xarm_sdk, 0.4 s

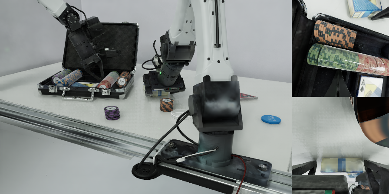R 365 -110 14, 50 49 -72, -70 71 0, 85. L 349 122 32, 13 -46 -88, -84 -53 15, 0. Camera -497 -514 318, 84 44 -32, 47 -88 1
right.set_servo_cartesian([364.8, -110.4, 13.5, 179.9, 44.2, -135.7])
right.set_gripper_position(758)
left.set_servo_cartesian([349.4, 122.2, 32.0, 170.2, -27.0, -53.2])
left.set_gripper_position(0)

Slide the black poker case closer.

right.set_servo_cartesian([360.9, -113.2, 3.8, 179.7, 42.7, -136.3])
right.set_gripper_position(610)
left.set_servo_cartesian([314.1, 101.9, 25.3, 167.8, -26.3, -53.7])
